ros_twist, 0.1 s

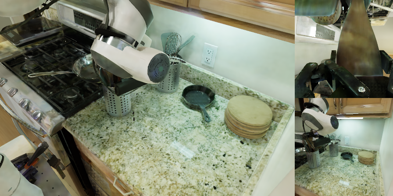R 475 80 324, 26 90 -35, -96 27 -1, 72. Camera 77 -473 706, 55 50 -67, 67 -74 0

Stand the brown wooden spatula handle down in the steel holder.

twist: {linear: {x: 0.002, y: -0.002, z: -0.036}, angular: {x: 0.00, y: 0.00, z: 0.00}}
gripper: {position: 0.032}
